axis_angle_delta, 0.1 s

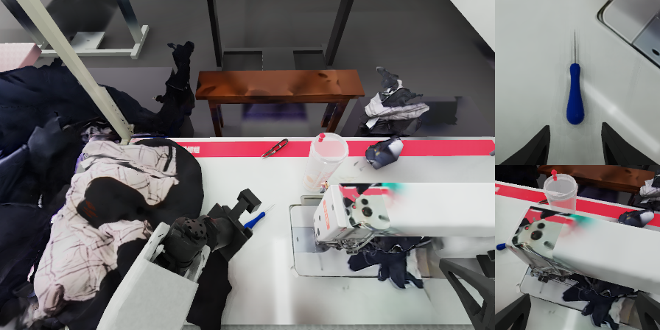R 362 -246 295, 75 21 -63, 27 -96 0, 89. L 465 73 60, 38 -42 -82, -74 -67 1, 44. Camera 305 46 621, 51 3 -86, 3 -100 -2

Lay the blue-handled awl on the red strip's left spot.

left position: 0.0 -0.2 -0.1; rotation: 0.04 0.23 0.97 0.3; gripper: 4.5
